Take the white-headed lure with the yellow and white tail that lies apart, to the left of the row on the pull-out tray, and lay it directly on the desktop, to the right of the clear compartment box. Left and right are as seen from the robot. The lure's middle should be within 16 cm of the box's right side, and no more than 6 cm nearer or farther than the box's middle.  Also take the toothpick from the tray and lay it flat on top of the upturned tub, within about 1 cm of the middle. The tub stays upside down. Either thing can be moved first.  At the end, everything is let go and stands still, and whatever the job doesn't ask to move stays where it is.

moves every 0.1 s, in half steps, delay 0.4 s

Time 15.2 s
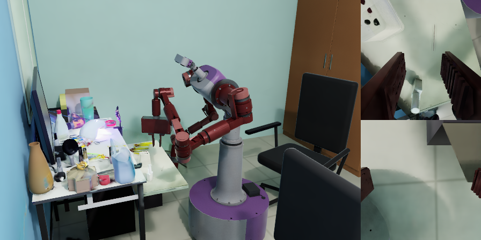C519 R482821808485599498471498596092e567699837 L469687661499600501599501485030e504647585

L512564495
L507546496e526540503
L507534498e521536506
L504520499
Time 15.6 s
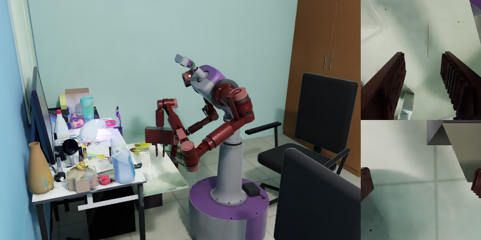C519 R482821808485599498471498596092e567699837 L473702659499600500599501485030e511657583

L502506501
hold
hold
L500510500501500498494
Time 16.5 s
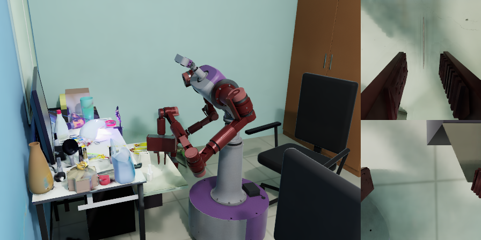C519 R482821808485599498471498596092e567699837 L475712658500600500599500485027e516665583

L500516500e512522508
L502514501
L500506500
hold
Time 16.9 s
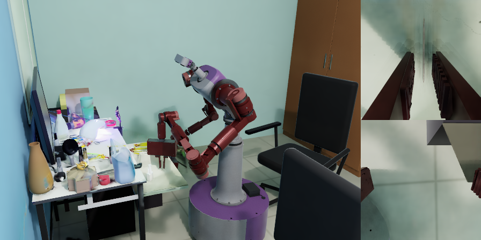C519 R482821808485599498471498596092e567699837 L475719659500600500599500486015e518667583

hold
hold
L500500500500500500495
L500500500500500500495
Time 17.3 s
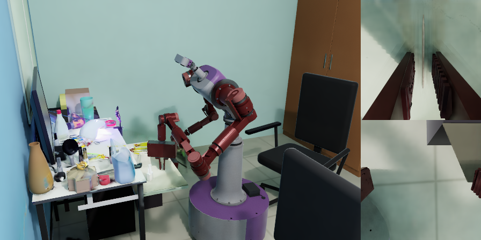C519 R482821808485599498471498596092e567699837 L475721658500600500599500486014e520670583

L500500500500500500493
L500500500500500500494
hold
hold
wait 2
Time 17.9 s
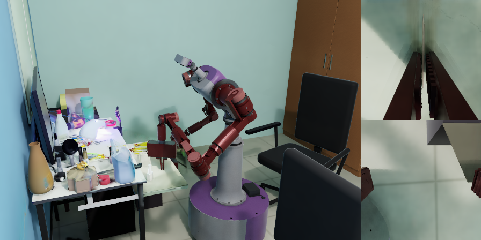C519 R482821808485599498471498596092e567699837 L475721658500600500599500486002e520670583

L500492500
L500486500
L498472501
L497458503
L490444507
L482436512e470488525
L471426521e461482537
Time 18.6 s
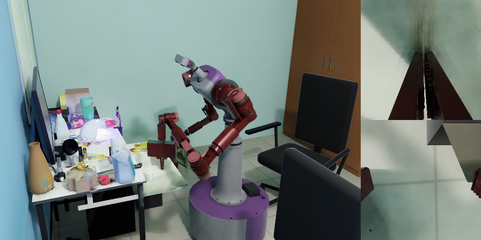C519 R482821808485599498471498596092e567699837 L475720658500600500599500486001e519669584

L465422528
L449436525
L440454522
L432478518
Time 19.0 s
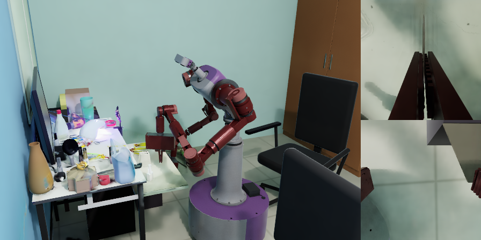C519 R482821807485599498471498596092e567699837 L473708660500600500599500486001e514666587

L431496516
L440504512
L450506509
L463506506
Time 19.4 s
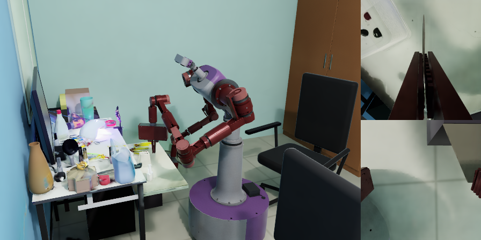C519 R482821807485599498471498596092e567699837 L462696665500600500599500486001e504659595

L474504505
L488500505
L498500501e500508506
Le503510505
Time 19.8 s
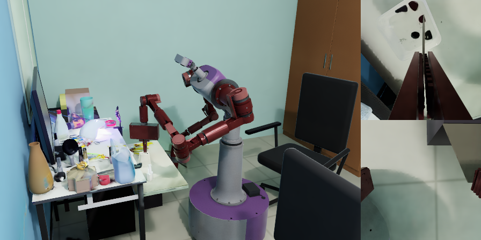C519 R482821807485599498471498596092e567699837 L450697667501600500599499486001e500655599

hold
hold
hold
L500504506
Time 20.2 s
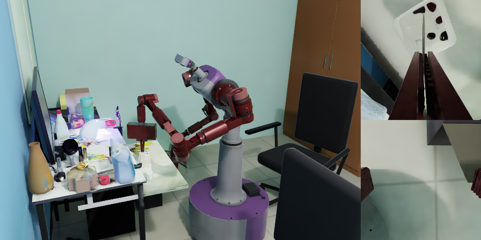C519 R482821807485599498471498596092e567699837 L447697668500600500599500486001e499654601

L503506511
L505510518
L506514523
L503518518
L501518511
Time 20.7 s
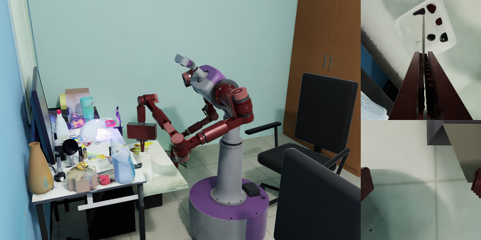C519 R482821807485599498471498596092e567699837 L447697668500600500599500486001e499654602

L501514502
L502510501
L500506500
hold
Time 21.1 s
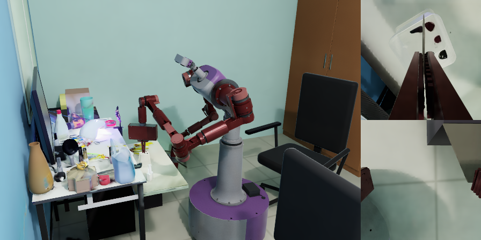C519 R482821807485599498471498596092e567699837 L448700672500600500599500486001e499656604

hold
hold
L500500500500500500513
L500500500500500500513
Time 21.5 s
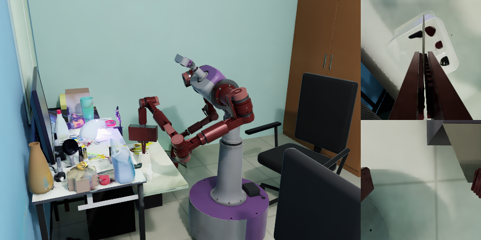C519 R482821807485599498471498596092e567699837 L448702672500600500599500486001e499657604

L500500500500500500505
hold
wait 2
L500492500
L500484500
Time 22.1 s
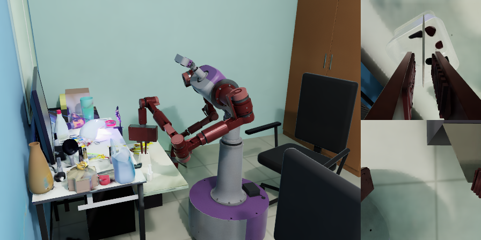C519 R482821807485599498471498596092e567699837 L448702672500600500599500486013e499657604

L500472500
L501460498
L500458494504500501507
L499462489506500500507
L498464485511500499519
L497466480515500498517
L496468476516500496520
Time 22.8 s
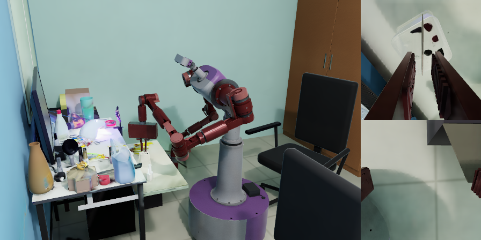C519 R482821807485599498471498596092e567699837 L448696672500600501599500486016e498654604

L497468474515500498515
L498474479513498499513
L499482483509498498508
L500490494
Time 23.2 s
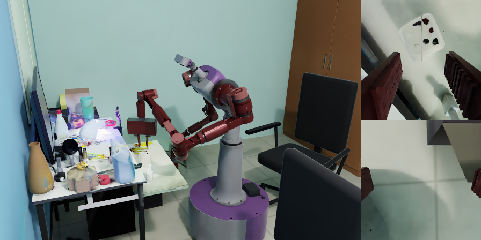C519 R482821808485599498471498596092e567699837 L448689669502600509599500485042e499653600

hold
hold
hold
hold
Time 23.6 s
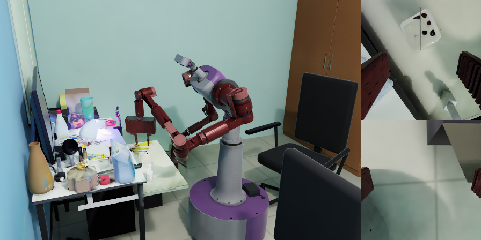C519 R482821807485599498471498596092e567699837 L448684665503598517599500486059e501653595

hold
hold
hold
hold
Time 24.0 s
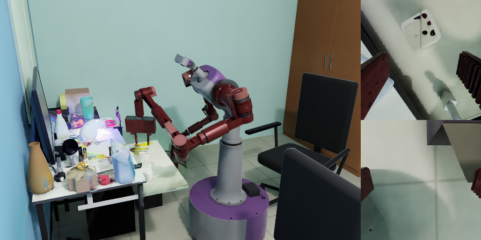C519 R482821807485599498471498596092e567699837 L448684665503598517599500486059e501653595

hold
hold
hold
hold
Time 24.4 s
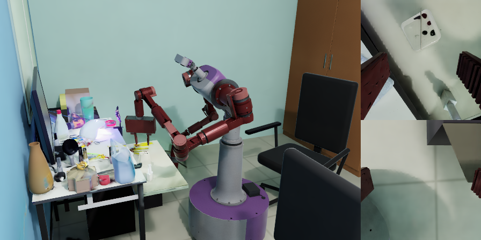C519 R482821807485599498471498596092e567699837 L448684665503598517599500486059e501653595

hold
hold
hold
hold
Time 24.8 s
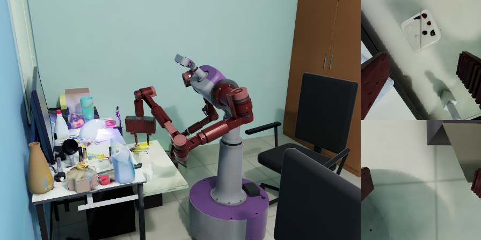C519 R482821807485599498471498596092e567699837 L448684665503598517599500486059e501653595

done
